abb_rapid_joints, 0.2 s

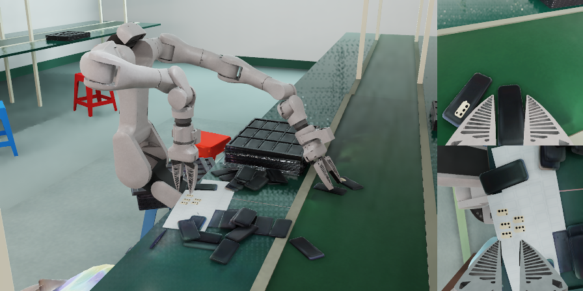R joints 30 -73 -127 -149 44 -73 37, 314 -240 66, 0 0 -100, 100 -9 0, 37. L joints 9 15 87 -41 -90 41 11, 793 74 28, 57 -19 -80, -31 -95 0, 60. Camera 953 -1671 799, -32 88 -34, 94 34 0
T_ROB_R: MoveAbsJ [30.2,-72.7,-127.4,-148.9,43.7,-73.4,36.7], vmax, fine, tool0;
T_ROB_R: g_MoveTo 37.4;
T_ROB_L: MoveAbsJ [9.4,15.2,86.6,-41.3,-89.8,40.9,11.0], vmax, fine, tool0;
T_ROB_L: g_MoveTo 59.8;

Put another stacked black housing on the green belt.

T_ROB_R: g_MoveTo 37.5;
T_ROB_L: MoveAbsJ [8.2,16.5,85.7,-43.8,-91.0,42.7,12.8], vmax, fine, tool0;
T_ROB_L: g_MoveTo 59.5;
